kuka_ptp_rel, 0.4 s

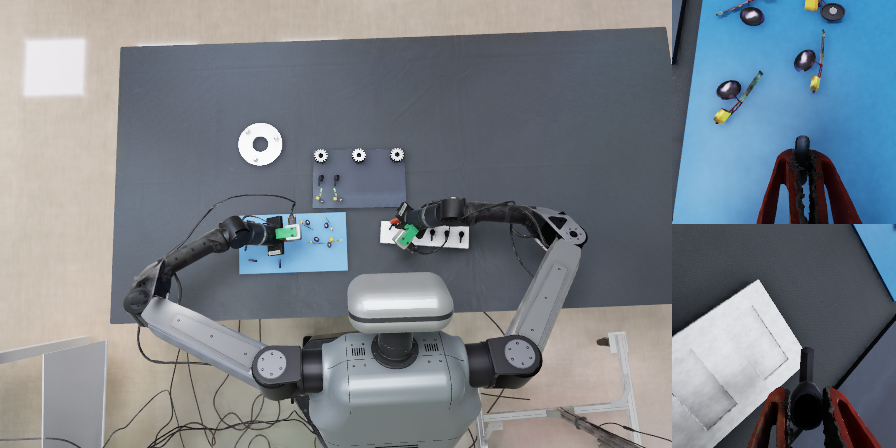R joints 16 139 -59 -22 -53 -62, 354 -72 72, 1 55 -84, 60 67 45, 13. L joints -14 116 -58 4 48 37, 325 241 63, 0 -53 -85, -100 -4 2, 5. Camera 170 116 1482, 13 -1 -99, -4 -100 0

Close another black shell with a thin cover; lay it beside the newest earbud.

R: PTP_REL {A1 -1.77, A2 -0.47, A3 -3.01, A4 3.94, A5 10.07, A6 1.99}
R: GRIP(0.0)
L: PTP_REL {A1 0.92, A2 0.96, A3 -3.77, A4 -10.08, A5 -6.00, A6 10.08}
L: GRIP(0.0)
